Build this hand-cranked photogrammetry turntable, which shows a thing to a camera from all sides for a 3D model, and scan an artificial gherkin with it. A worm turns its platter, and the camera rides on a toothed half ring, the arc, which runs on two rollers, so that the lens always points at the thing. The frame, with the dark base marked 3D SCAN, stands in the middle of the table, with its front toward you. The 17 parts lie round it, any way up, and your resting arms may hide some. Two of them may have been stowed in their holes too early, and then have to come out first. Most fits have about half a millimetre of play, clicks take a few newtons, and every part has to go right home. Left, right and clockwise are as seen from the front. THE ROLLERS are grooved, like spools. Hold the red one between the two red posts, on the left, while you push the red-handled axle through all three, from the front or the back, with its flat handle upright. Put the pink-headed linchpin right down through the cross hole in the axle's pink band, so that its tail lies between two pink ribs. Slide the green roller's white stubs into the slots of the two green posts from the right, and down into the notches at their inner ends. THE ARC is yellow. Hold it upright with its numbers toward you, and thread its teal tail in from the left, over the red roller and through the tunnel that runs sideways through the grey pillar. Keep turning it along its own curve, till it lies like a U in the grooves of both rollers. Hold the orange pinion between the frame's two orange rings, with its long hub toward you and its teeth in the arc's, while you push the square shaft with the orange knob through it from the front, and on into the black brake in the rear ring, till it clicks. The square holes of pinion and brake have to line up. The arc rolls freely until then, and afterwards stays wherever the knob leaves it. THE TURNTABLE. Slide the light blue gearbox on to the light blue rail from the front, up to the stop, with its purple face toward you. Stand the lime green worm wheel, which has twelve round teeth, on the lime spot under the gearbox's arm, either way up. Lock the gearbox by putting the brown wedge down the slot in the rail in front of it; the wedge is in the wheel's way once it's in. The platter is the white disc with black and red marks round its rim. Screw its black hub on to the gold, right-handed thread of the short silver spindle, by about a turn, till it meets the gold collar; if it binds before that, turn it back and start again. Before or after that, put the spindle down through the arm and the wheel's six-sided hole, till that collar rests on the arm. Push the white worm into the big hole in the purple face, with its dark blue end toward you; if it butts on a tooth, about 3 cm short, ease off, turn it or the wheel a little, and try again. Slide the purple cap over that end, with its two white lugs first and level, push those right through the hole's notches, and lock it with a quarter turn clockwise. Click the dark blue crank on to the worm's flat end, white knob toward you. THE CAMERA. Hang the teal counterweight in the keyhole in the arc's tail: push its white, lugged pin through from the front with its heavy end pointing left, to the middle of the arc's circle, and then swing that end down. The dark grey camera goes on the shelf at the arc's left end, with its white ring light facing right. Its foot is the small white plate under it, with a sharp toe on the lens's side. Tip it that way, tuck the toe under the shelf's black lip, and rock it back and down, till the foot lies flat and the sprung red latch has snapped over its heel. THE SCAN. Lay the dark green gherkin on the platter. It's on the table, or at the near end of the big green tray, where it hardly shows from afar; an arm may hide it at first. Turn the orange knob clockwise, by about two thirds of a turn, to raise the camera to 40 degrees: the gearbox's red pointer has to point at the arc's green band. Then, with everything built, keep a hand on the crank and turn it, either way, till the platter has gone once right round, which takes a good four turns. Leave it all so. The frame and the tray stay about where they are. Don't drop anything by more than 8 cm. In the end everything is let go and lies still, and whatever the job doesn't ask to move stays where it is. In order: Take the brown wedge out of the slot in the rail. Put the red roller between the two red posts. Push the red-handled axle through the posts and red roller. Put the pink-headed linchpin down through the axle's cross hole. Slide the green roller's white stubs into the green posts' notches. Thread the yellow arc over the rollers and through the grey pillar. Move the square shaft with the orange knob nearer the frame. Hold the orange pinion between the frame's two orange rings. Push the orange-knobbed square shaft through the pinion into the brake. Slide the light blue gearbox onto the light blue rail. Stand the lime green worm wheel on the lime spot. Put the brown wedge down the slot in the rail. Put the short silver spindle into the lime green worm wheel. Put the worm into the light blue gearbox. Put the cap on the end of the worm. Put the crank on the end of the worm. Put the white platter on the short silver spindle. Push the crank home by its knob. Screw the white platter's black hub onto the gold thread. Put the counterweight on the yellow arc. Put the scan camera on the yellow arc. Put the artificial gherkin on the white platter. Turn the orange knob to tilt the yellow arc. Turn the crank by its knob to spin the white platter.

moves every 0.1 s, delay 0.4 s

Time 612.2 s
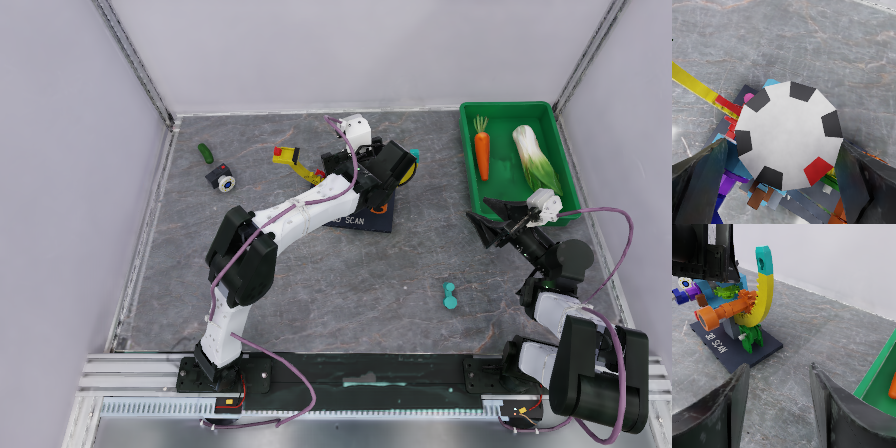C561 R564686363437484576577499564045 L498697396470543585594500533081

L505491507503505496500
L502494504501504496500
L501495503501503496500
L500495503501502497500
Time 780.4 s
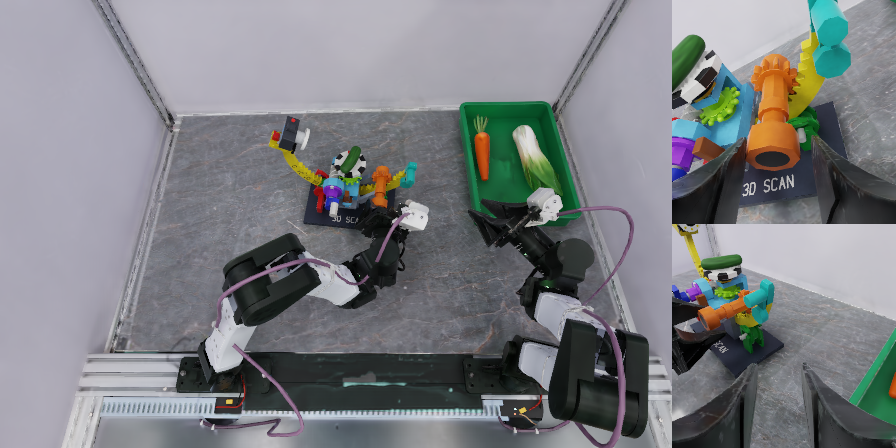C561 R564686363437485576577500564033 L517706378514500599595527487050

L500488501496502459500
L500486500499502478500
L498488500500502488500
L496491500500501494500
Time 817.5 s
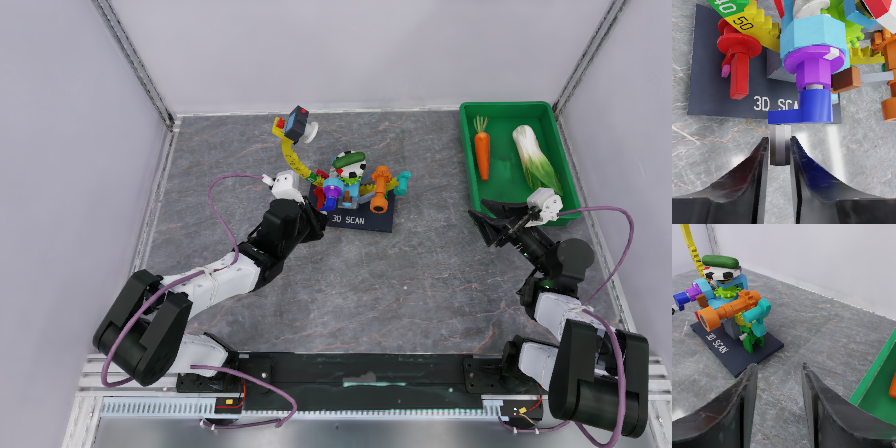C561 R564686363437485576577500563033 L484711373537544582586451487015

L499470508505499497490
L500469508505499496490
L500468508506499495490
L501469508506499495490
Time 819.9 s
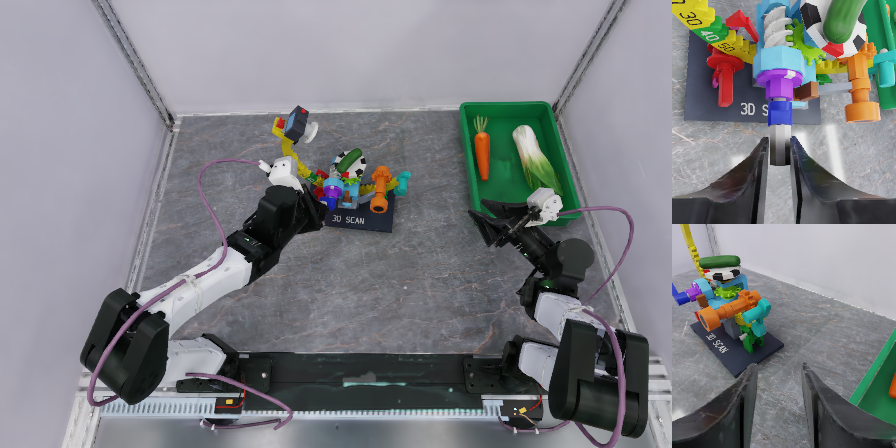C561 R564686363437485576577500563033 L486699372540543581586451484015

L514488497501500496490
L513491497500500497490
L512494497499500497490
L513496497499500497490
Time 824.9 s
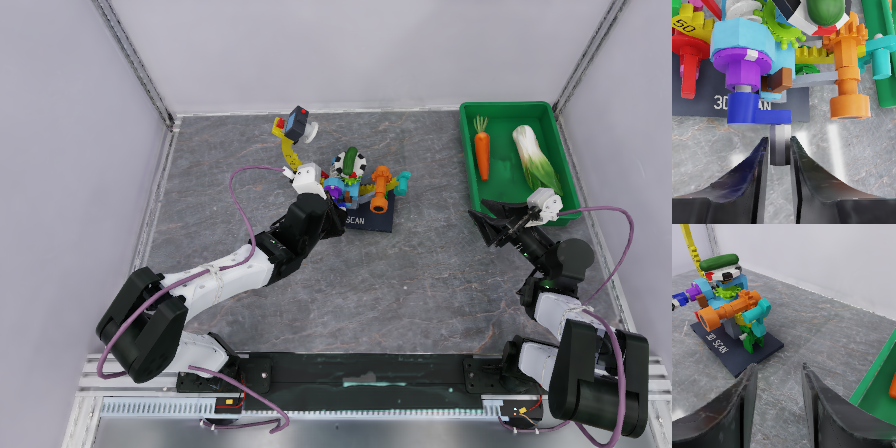C561 R564686363437485576577500563033 L495704371536545582587453487015

L495530493496499502490
L494530494496499503490
L493531494495499503490
L490531495495499503490
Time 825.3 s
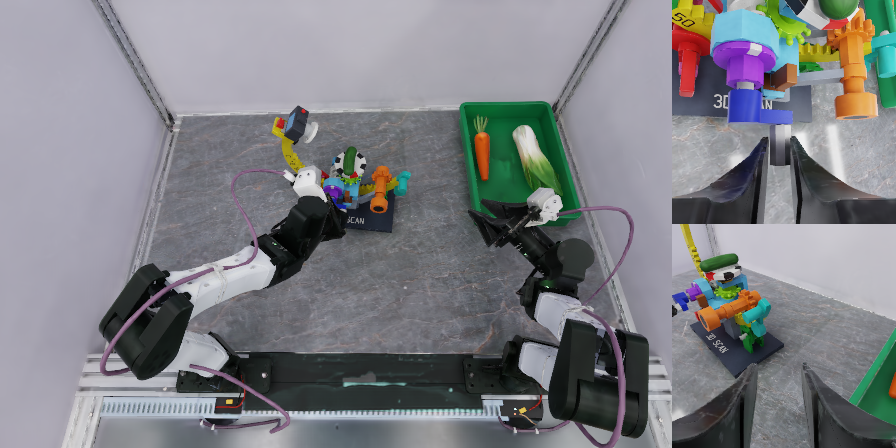C561 R564686363437485576577500563033 L495707371536545582587453488015

L487531495495499503490
L485532496495499503490
L483532497495499504490
L482531497495499504490
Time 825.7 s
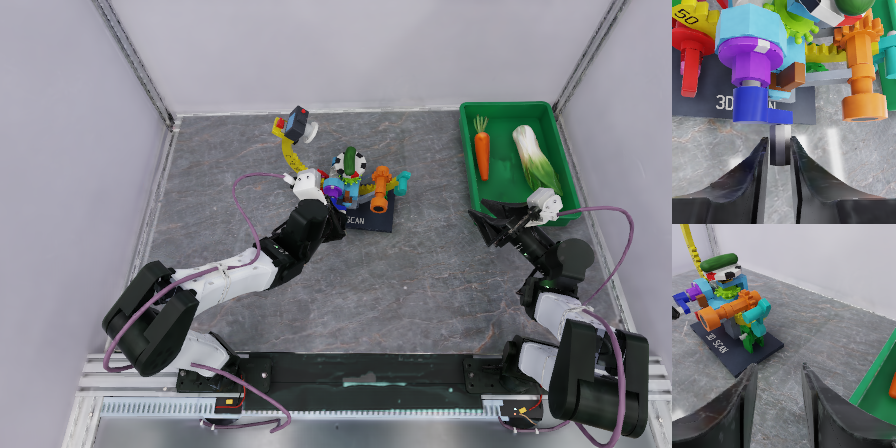C561 R564686363437485576577500563033 L495708372535544583587452488015

L479529498495498505490
L477528500496498505490
L475526501496497506490
L473523502497496506490
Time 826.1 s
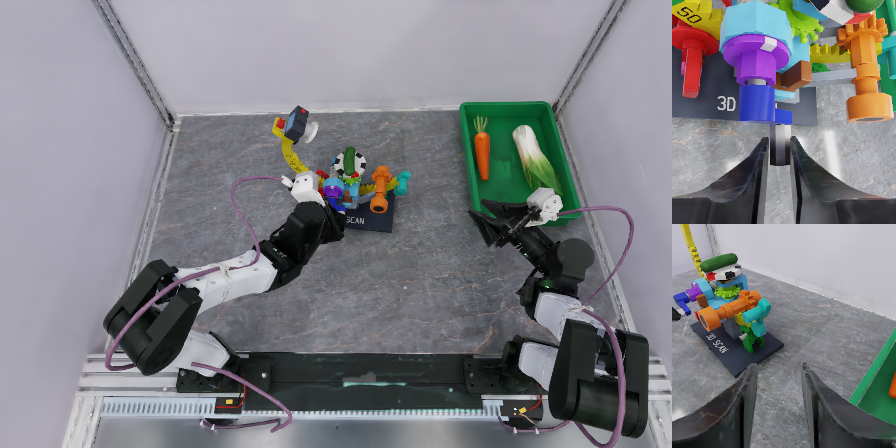C561 R564686363437485576577500563033 L494710372537542583586450487015

L472519503498495507490
L470516505499495507490
L469514506499494507490
L468510506500494506490
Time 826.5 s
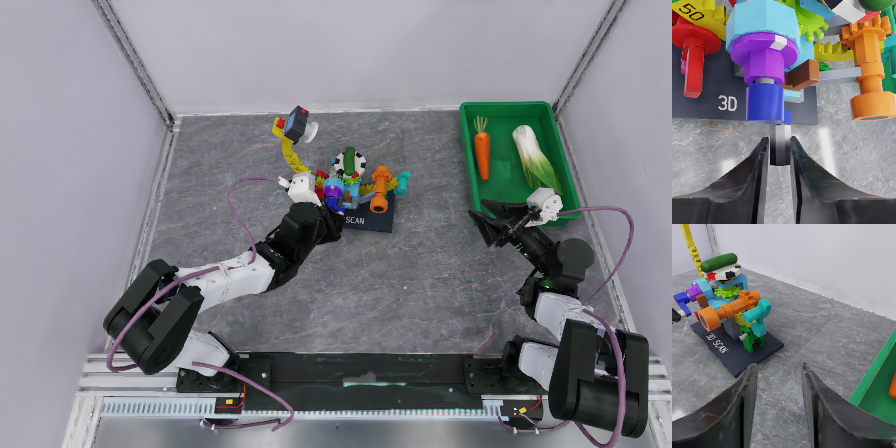C561 R564686363437485576577500563033 L493711372539541582584448486015

L468506507501493506490
L467502508501492506490
L467501509502491506490
L466497509502490506490
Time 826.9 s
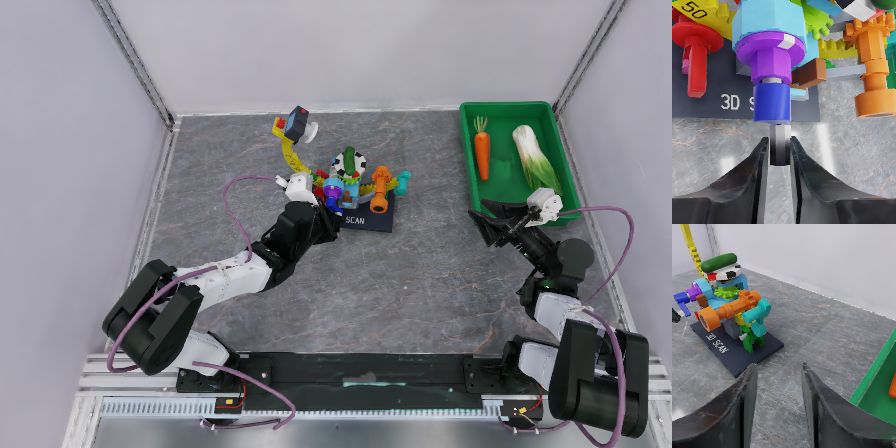C561 R564686363437485576577500564033 L492711372542542580583447484015

L466493510503490505490
L466489511504490505490
L467487512505489504490
L470482512506490503490
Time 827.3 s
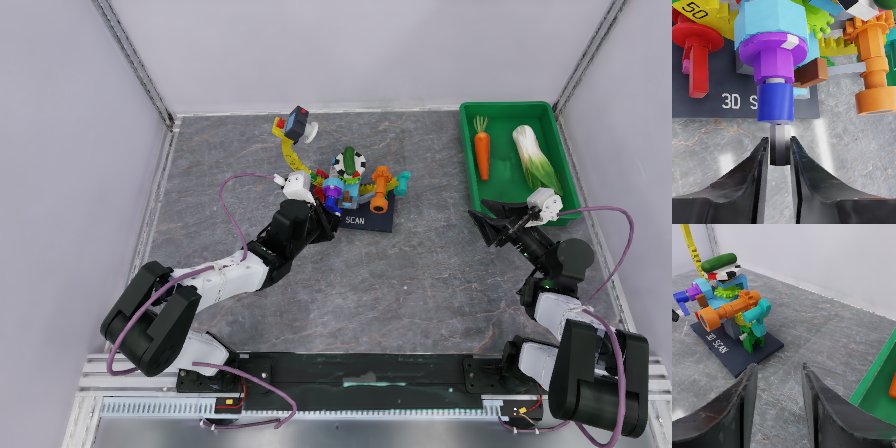C561 R564686363437485576577500564033 L492711372545543579583446482015

L475476512507491502490
L479472512508492501490
L484470512509494500490
L489467511509495499490
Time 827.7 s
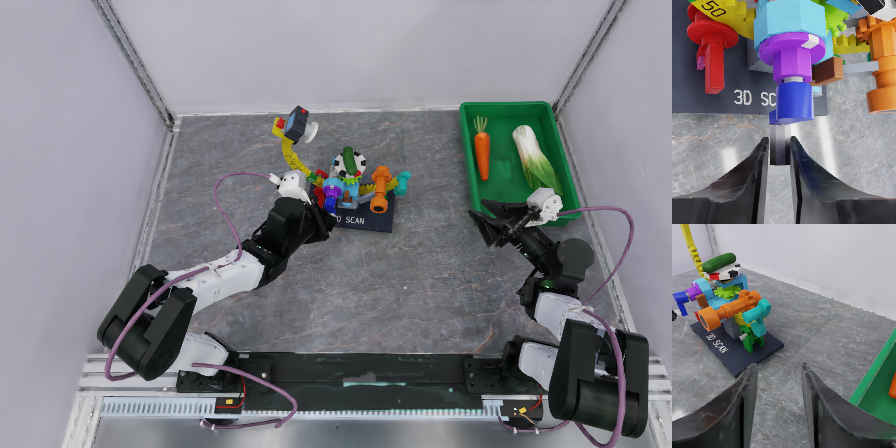C561 R564686363437485576577500564033 L488712372542546578584448485015

L493465510509496498490
L495463510509497497490
L496462511510498496490
L500462509510499496490
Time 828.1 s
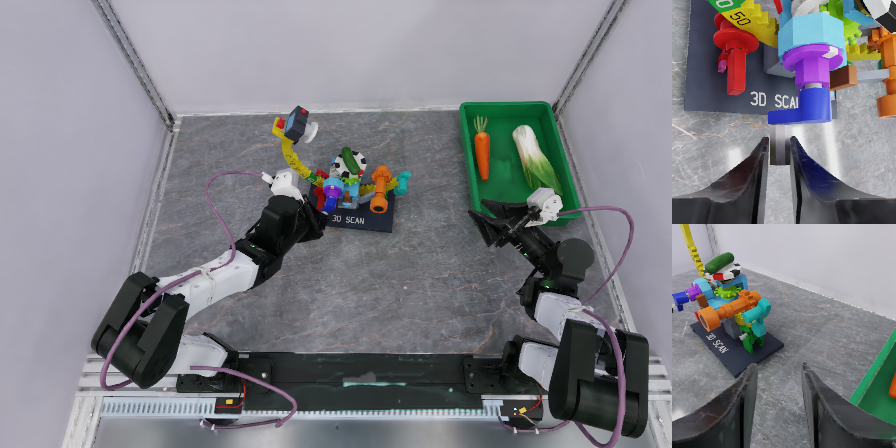C561 R564686363437485576577500564033 L484711373539547580586450488015

L504462508510500495490
L508462506509501495490
L511462505508502494490
L512465505508502494490
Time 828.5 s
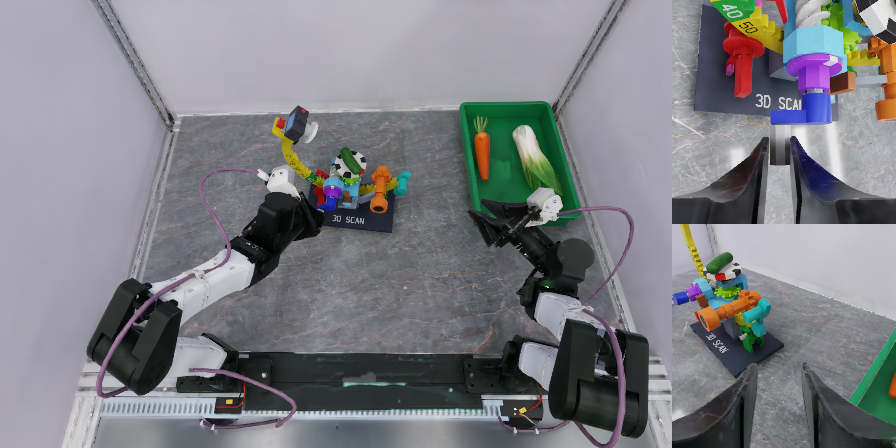C561 R564686363437485576577500564033 L482708373537547580586451489015

L514468503508503494490
L516472502506503495490
L512481501504501496490
L503486503502497498490
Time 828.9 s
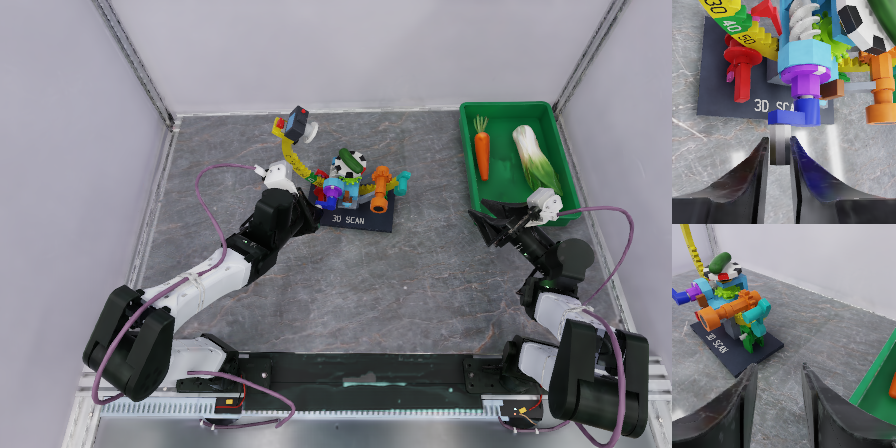C561 R564686363437485576577500564033 L482703373536545581586451489015

L504487502502497499490
L507487501502497499490
L509487499502498499490
L509486499502498498490
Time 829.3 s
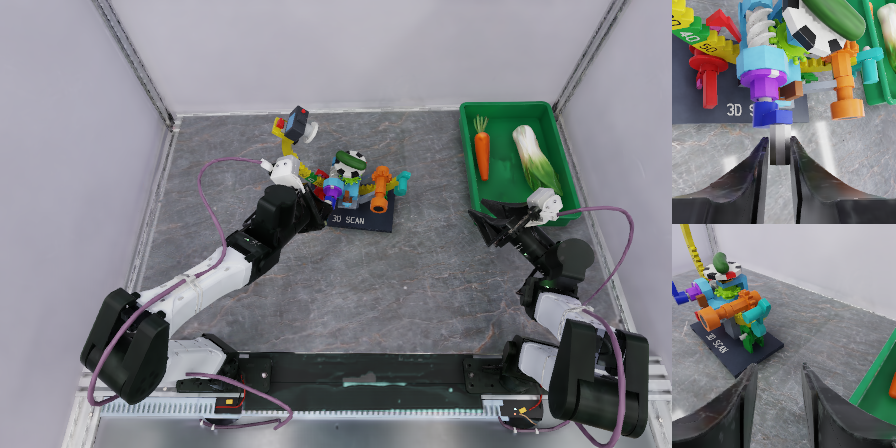C561 R564686363437485576577500564033 L487698372543542580583448482015

L511488497501499498490
L513490496
L515492495500500497490
L515493494500501497490
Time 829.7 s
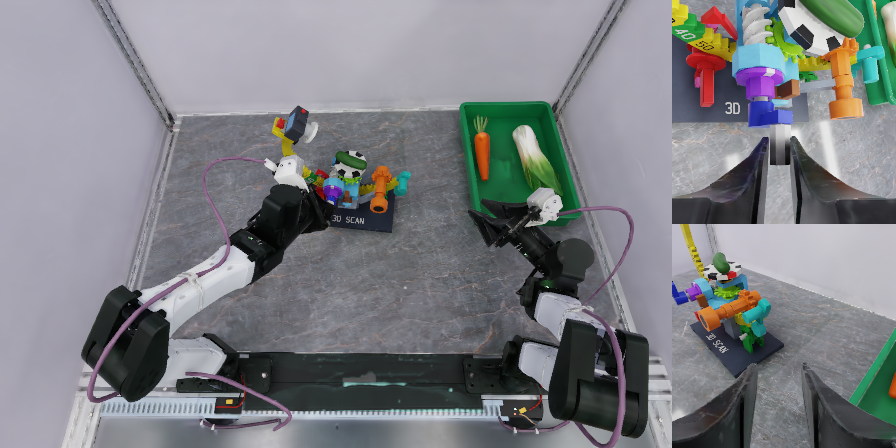C561 R564686363437485576577500564033 L489698372541543580585450483015

L515496493500501497490
L515499492499501497490
L515501492499502497490
L515502492499502497490
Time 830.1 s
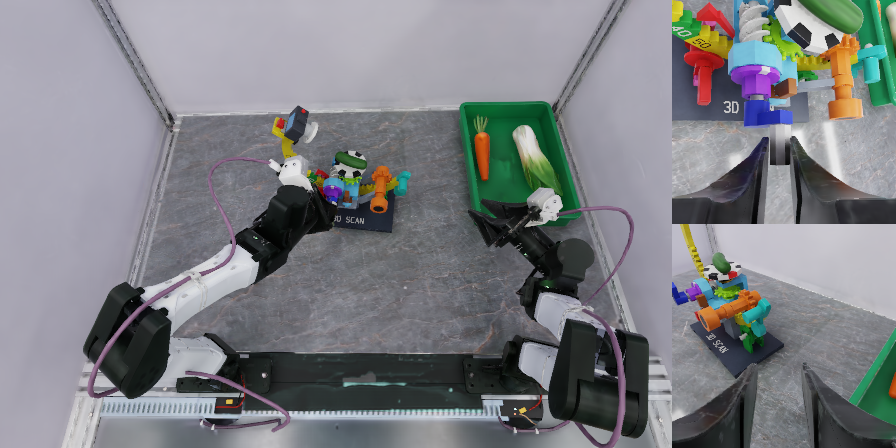C561 R564686363437485576577500564033 L491699372539544581586452484015

L514504493499501498490
L513506494
L512508494499501498490
L511508494
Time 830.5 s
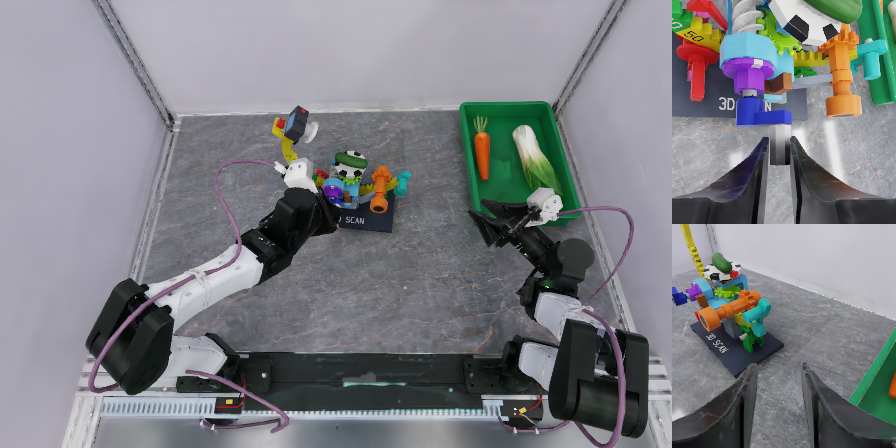C561 R564686363437485576577500564033 L493700370539545580586452485015

L510510494499501498490
L509513494
L509516494498501499490
L508516494
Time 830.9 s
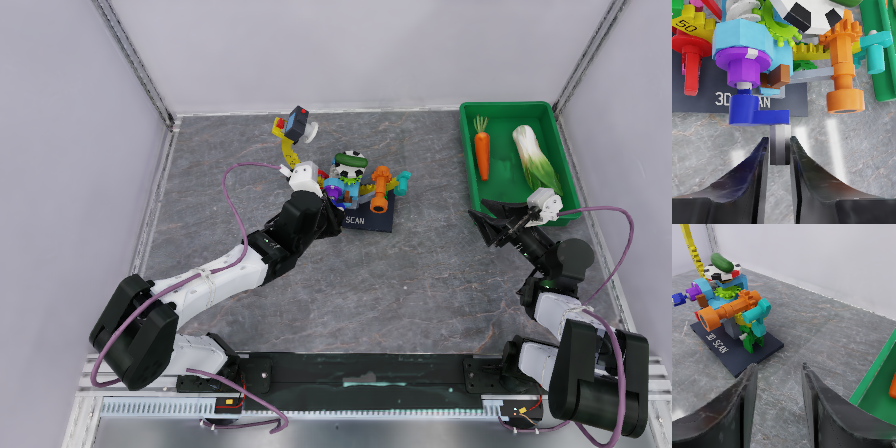C561 R564686363437485576577500564033 L494702370538546580587453486015

L507518494499500499490
L506519494
L505521495499500499490
L505521494
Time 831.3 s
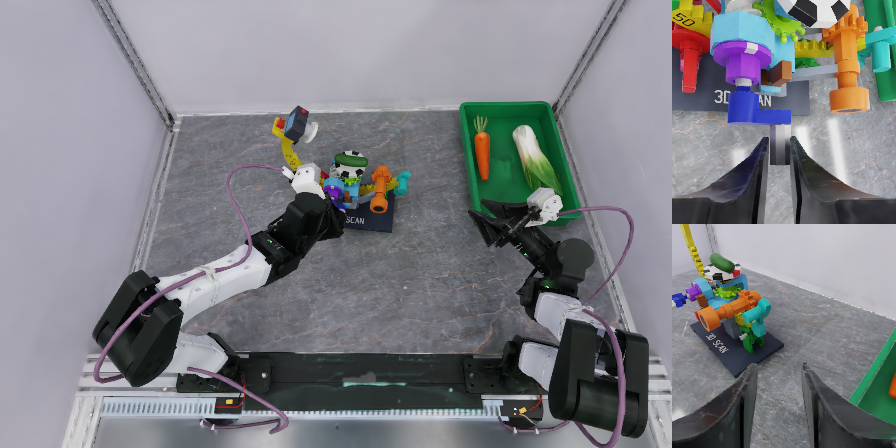C561 R564686363437485576577500564033 L495704370537548580588454487015

L503521495498500500490
L501522496
L499524496
L497526497497500501490
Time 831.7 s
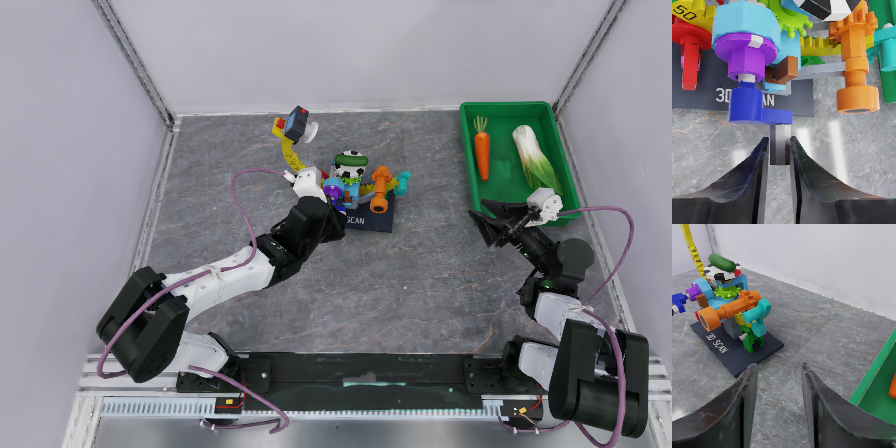C561 R564686363437485576577500564033 L495707370535547581588454488015

L496525496497500501490
L494527497496500502490
L490528497496499502490
L488530498496499503490
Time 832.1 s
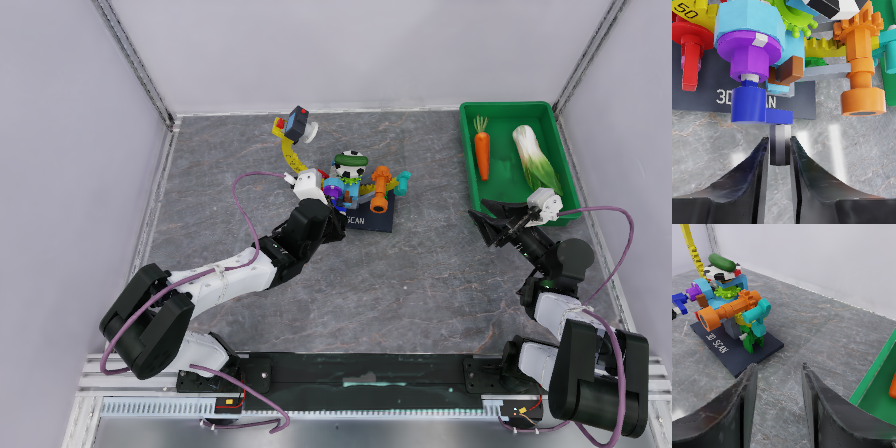C561 R564686363437485576577500564033 L495708371535545582588453488015

L487529498496499503490
L485528499496499503490
L483528499496499503490
L480528501497499504490
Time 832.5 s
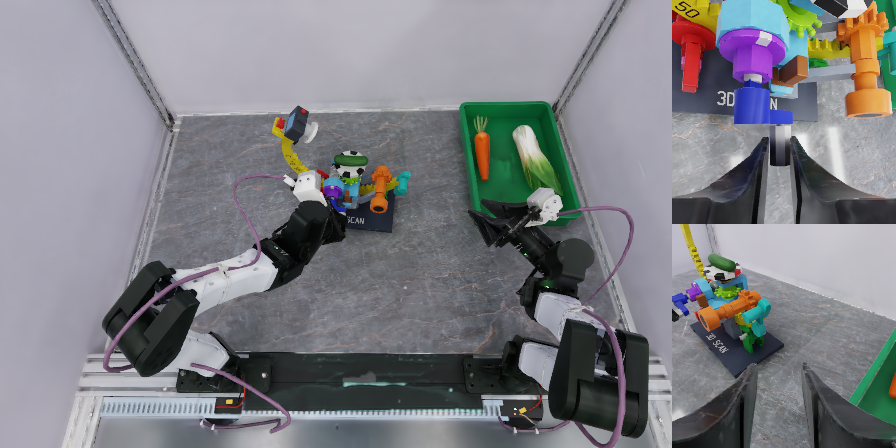C561 R564686363437485576577500564033 L495709371535544583587452488015

L478527502497498504490
L476524504497497505490
L474521505498496506490
L472518506499495506490
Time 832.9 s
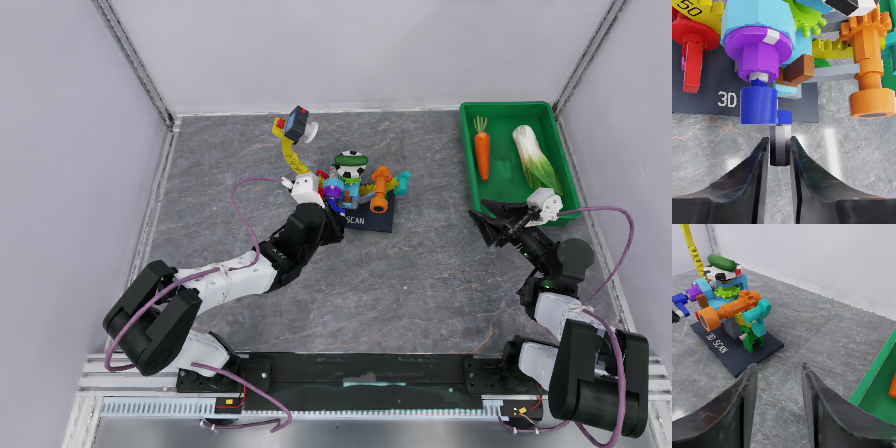C561 R564686363437485576577500564033 L494710371537543582586450487015

L470516507499494506490
L469513508500493506490
L469509509501493506490
L467505510502492506490
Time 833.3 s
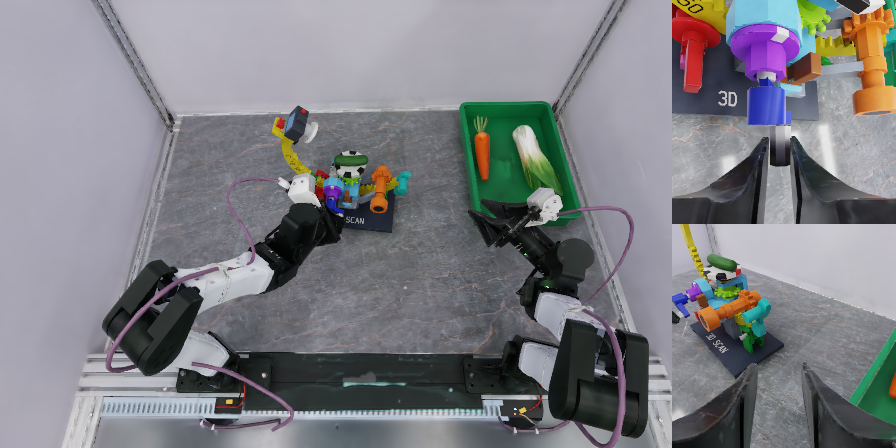C561 R564686363437485576577500564033 L493711371540542581584448485015

L466503511502491506490
L466499511503491506490
L466496512503490505490
L465492513504489505490
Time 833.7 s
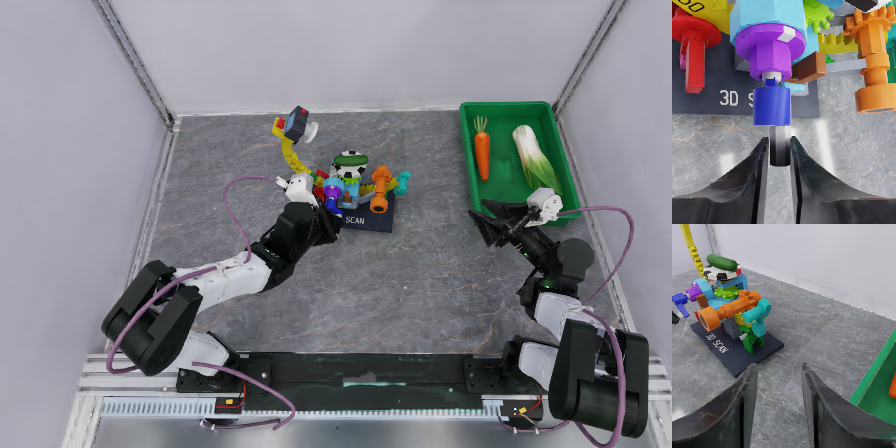C561 R564686363437485576577500564033 L492712371543543579583447483015

L465490513505489505490
L466485514506488504490
L470480514507489503490
L474474514508490501490
